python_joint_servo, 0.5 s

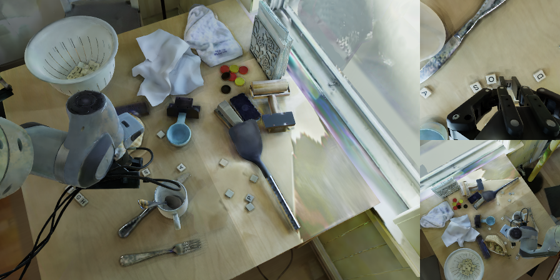R joints 5 26 9 -131 -12 154 -17, 489 144 45, -4 -1 -100, -68 73 2, 17. Camera 393 -240 897, 35 29 -89, 65 -76 1
arm.servo_j([0.093, 0.453, 0.164, -2.295, -0.209, 2.687, -0.298])
arm.gripper.move(0.017)

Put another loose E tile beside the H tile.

arm.servo_j([0.032, 0.298, 0.261, -2.622, -0.398, 2.895, -0.698])
arm.gripper.move(0.006)
